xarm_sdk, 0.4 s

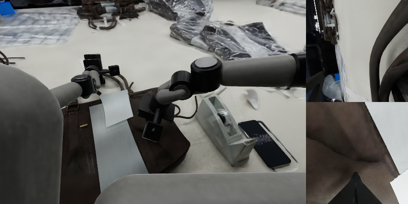R 359 62 47, 2 28 -96, 19 94 28, 0. L 697 308 52, 95 9 -31, -31 -3 -95, 89. Base. Camera 62 59 452, 70 -2 -71, -2 -100 1
right.set_servo_cartesian([358.7, 61.8, 46.8, 163.5, -1.9, 169.1])
right.set_gripper_position(0)
left.set_servo_cartesian([696.7, 308.2, 51.8, -108.2, -0.1, -84.5])
left.set_gripper_position(840)
base.move(0.0, 0.0, 0.0)

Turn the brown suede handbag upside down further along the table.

right.set_servo_cartesian([355.6, 57.2, 46.3, 164.7, -2.6, 169.1])
left.set_servo_cartesian([702.5, 311.3, 78.7, -103.1, 0.4, -82.8])
left.set_gripper_position(844)
